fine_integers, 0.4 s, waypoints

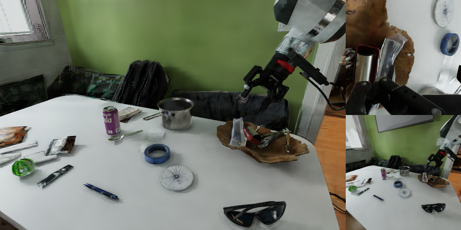R 538 -4 196, 25 49 -83, 45 71 55, 88. Camera 245 576 441, 70 -57 -42, -64 -77 -3
53807,-440,19560,7888,27926,8558,8755

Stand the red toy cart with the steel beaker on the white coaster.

52092,-8818,11493,11138,26744,7953,8755
